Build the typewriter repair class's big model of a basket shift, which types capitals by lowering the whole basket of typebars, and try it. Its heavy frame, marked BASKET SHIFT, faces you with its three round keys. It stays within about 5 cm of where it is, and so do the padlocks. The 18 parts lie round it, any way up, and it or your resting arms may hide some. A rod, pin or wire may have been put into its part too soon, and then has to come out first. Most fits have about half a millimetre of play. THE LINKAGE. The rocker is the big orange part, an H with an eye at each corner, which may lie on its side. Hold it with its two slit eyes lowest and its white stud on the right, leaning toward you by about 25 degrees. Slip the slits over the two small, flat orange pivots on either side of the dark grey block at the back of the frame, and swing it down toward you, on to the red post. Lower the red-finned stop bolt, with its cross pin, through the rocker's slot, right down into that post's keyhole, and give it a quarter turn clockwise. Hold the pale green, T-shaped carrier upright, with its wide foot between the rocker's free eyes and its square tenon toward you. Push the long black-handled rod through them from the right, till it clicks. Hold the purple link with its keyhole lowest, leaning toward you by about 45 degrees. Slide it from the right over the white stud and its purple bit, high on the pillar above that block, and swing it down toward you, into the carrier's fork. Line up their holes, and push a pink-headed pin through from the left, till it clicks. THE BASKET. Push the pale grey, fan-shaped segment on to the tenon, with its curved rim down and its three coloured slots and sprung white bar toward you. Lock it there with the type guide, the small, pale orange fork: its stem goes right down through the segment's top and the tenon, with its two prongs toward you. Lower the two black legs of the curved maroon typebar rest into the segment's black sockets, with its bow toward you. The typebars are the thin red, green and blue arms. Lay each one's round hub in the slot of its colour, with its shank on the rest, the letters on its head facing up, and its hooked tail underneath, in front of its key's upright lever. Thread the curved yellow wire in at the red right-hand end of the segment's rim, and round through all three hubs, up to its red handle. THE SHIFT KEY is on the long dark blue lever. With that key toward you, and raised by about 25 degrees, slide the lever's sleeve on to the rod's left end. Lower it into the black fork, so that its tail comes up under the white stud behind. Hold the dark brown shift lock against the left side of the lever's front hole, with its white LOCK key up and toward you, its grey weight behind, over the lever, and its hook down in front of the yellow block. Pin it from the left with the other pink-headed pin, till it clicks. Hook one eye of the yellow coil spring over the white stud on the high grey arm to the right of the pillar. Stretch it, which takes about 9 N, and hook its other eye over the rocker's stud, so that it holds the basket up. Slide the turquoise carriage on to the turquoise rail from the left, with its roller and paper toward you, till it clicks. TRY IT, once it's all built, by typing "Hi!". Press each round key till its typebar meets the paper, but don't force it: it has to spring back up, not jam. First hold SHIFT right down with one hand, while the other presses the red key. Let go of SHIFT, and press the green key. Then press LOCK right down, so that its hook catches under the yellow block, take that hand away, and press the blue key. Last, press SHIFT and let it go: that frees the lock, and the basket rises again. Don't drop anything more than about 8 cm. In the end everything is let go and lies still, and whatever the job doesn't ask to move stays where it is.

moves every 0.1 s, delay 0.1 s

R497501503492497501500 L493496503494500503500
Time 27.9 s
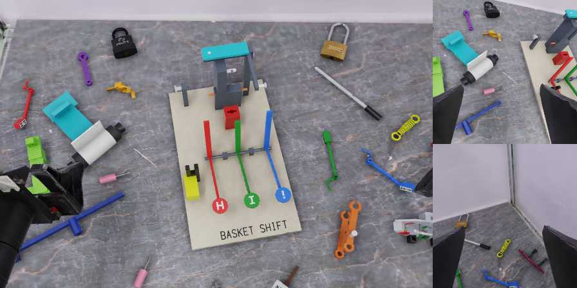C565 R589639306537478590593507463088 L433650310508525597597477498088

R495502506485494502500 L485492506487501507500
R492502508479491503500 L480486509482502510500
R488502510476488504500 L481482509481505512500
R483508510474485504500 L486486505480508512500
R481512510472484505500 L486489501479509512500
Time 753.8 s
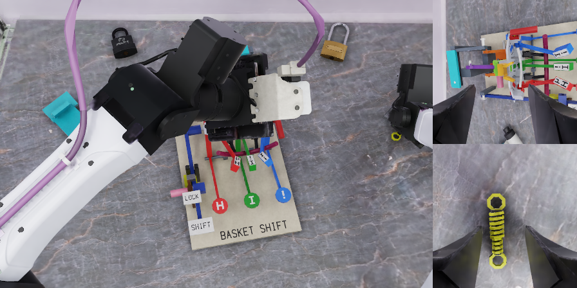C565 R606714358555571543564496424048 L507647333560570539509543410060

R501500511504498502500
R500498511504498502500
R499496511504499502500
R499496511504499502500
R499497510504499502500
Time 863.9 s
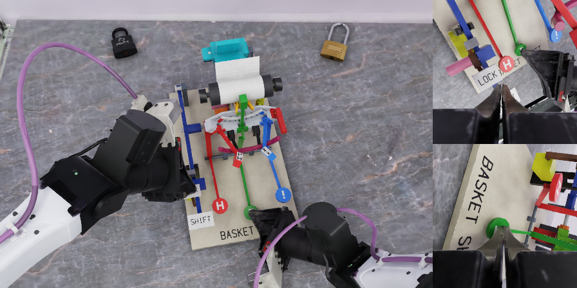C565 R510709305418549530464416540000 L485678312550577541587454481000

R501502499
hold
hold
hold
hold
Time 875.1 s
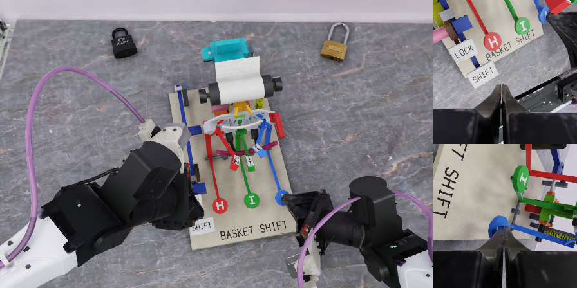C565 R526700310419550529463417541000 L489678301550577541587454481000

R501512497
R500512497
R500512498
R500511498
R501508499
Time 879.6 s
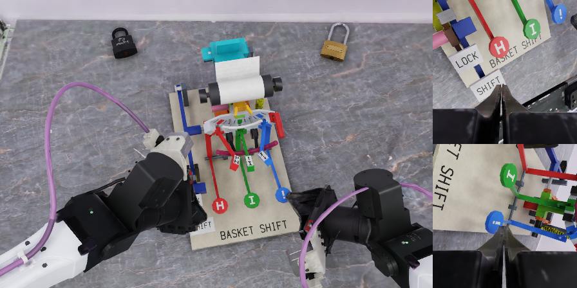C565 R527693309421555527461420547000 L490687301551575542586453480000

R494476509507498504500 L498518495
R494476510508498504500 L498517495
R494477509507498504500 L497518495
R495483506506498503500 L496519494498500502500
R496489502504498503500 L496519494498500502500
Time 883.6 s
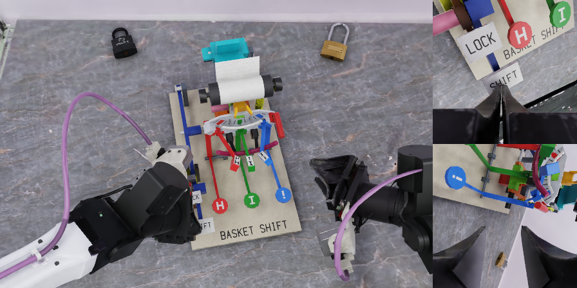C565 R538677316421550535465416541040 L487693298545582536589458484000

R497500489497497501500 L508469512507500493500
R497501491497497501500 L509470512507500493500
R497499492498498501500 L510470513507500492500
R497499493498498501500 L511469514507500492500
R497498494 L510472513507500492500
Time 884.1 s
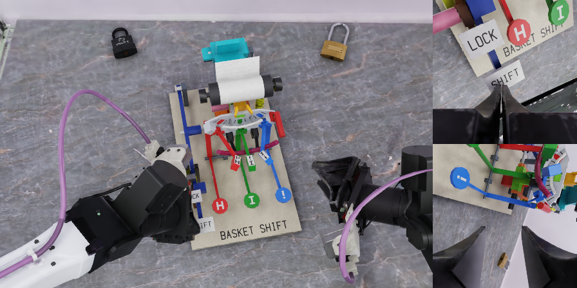C565 R537677314420551532464417542040 L487691298546581537589458483000

R498498496 L507480510505501494500
R498499498 L504491505503501497500
L503498502
L503499501
L503500501
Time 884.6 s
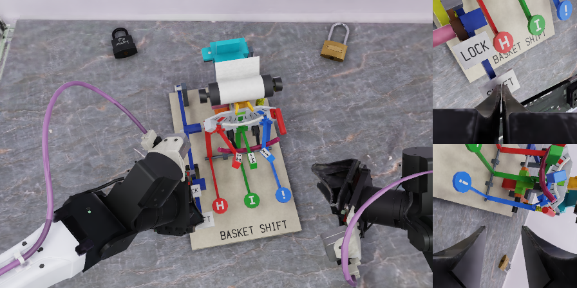C565 R537676313419550531465417543040 L488686301549577541587455481000

L503500500
L502501500
hold
hold
L500502499
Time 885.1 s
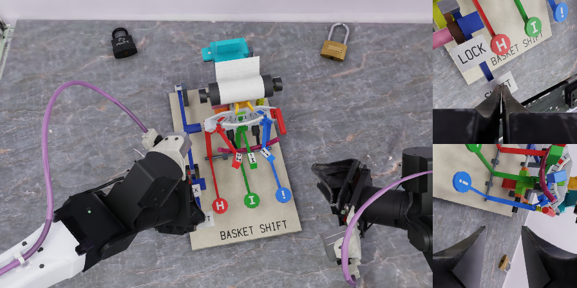C565 R537676313419550531465417543040 L489685301550576541587454481000

L500502499
L500502500
hold
hold
hold
hold
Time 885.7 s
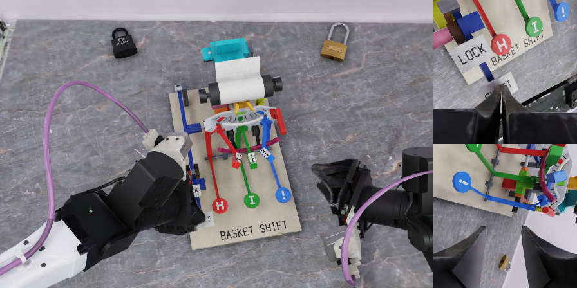C565 R537676313419550531465417543040 L489686301550577541587454481000

L499494499500500500540
L499487499500500500540
L499482499500500500513
L497480497499500501483
L494481496498500501466
L493480495498500502478
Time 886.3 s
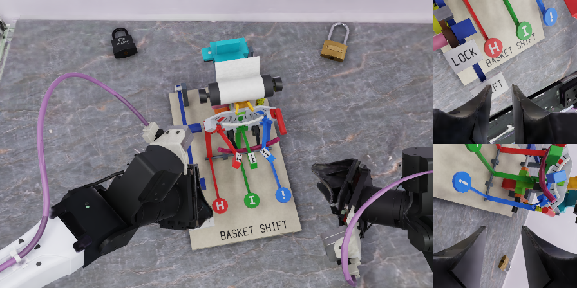C565 R537676313419550531465417542040 L490680302551575542586453480013

L481478494498500502508
L470476494499500502520
L459474494499500502538
L456473494499500502522
L457474492499501502534
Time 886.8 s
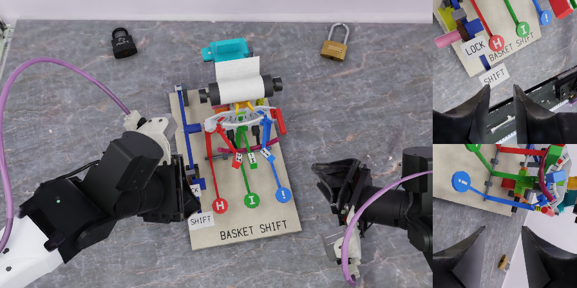C565 R537676313419550532465417542040 L481670303550575543586453482039

L458477490498503502521
L470487488497503503514
L482495488497504502500
L493501487496504502500
L497504489496503502500
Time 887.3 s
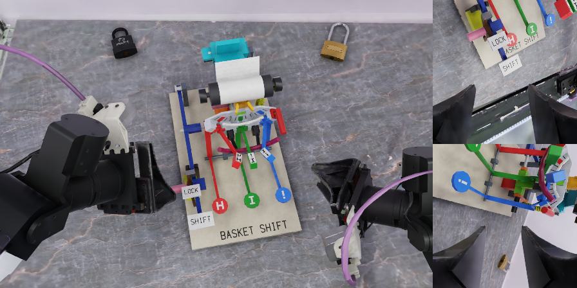C565 R537676313419550532465417542040 L472663303550575543587453482059

L498502491497502501500
L498501493
L498500495
L499499497
L499498498
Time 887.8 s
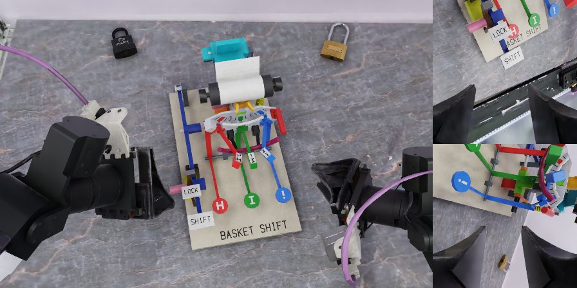C565 R537676313419550532465417542040 L471664301549577540587454482059

L499498500
L500498500
hold
hold
hold
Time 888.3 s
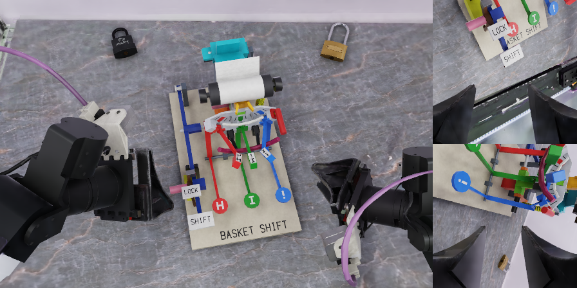C565 R537676313419550532465417542040 L471664300550577540587454481059

hold
hold
hold
hold
hold
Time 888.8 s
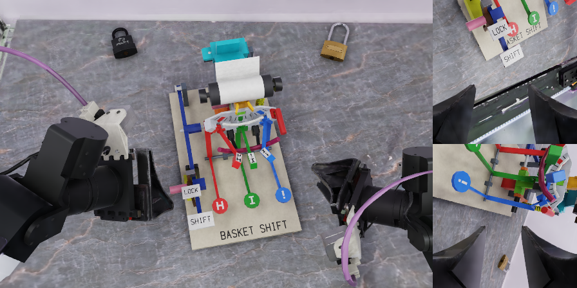C565 R537676313419550532465417542040 L471664300550577540587454481059

hold
hold
hold
hold
hold
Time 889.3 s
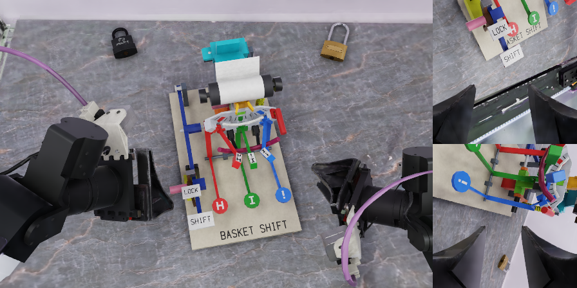C565 R537676313419550532465417542040 L471664300550577540587454481059

done
